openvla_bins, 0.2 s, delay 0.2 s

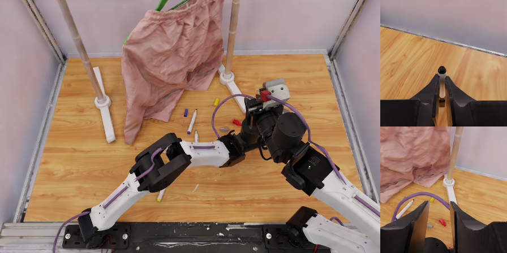R 164 -73 792, -26 -81 52, 96 -29 3, 30. L 335 7 962, 93 -33 13, 35 80 -49, 8. Camera 979, -3 -50 -86

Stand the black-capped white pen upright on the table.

123 130 132 126 129 126 84 128 131 130 128 127 127 0
